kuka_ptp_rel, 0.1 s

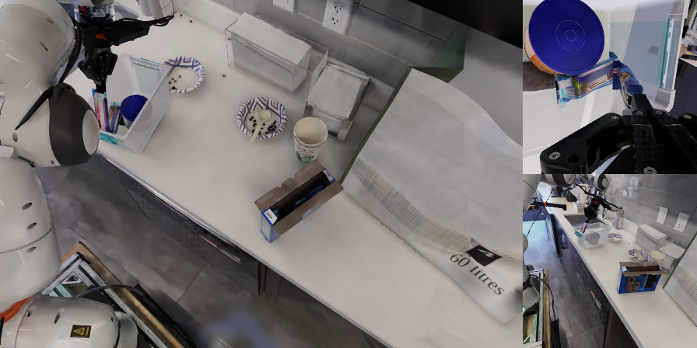R joints 38 38 6 -69 6 78 -69, 416 433 173, -46 -21 -86, -80 -32 51, 1. Camera 201 -308 949, 35 29 -89, 66 -75 1

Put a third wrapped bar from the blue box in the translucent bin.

PTP_REL {A1 0.00, A2 -0.09, A3 -0.02, A4 -0.49, A5 -0.01, A6 0.52, A7 -0.06}
GRIP(0.2)
